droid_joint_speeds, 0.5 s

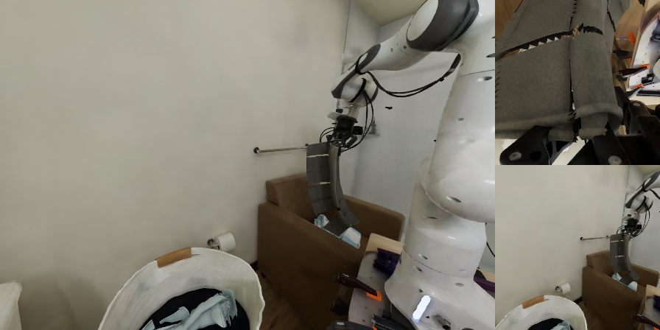R joints 2 -4 -57 -113 15 87 -140, 308 -313 338, 3 48 -88, -100 9 2, 23. Camera 111 537 446, 65 -73 -22, -74 -67 1

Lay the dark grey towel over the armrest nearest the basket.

[-0.11, 0.19, 0.03, 0.11, 0.11, -0.18, -0.22, 1.00]
